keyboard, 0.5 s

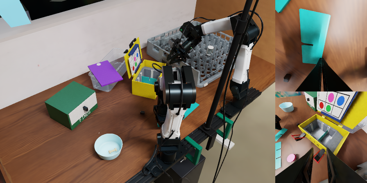R 178 728 1094, -76 59 -28, -36 -1 93, 29. L 114 865 746, 0 100 -2, 19 -2 -98, 0. Camera 881, 0 66 75, 100 0 0

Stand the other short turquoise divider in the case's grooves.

L> d1 f3 s4 k1
